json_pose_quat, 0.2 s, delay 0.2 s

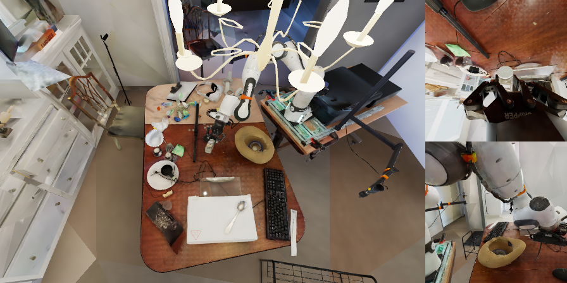R 710 -24 165, 62 38 -69, -60 79 -10, 44. Camera 991 578 1195, -24 -49 -84, -90 43 0
{"arm": {"position": [0.710, -0.024, 0.165], "rotation": [0.386, -0.312, 0.865, 0.079], "gripper": 0.044}}

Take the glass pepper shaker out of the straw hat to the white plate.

{"arm": {"position": [0.782, -0.036, 0.140], "rotation": [0.411, -0.204, 0.886, 0.062], "gripper": 0.004}}
